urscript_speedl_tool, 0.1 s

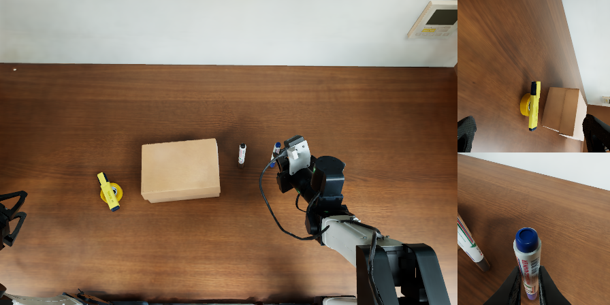R 135 729 336, -42 41 81, 89 -1 46, 14. L -475 711 196, 36 49 79, 41 -84 34, 85. Camera 835, 1 90 43, 100 -1 0

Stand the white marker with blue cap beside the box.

speedl(in_tool([-0.015, -0.001, 0.008, 0.00, 0.00, 0.00]), a=5) # right
rq_move(255) # right
speedl(in_tool([0.000, 0.000, 0.000, 0.00, 0.00, 0.00]), a=5) # left
rq_move(25) # left
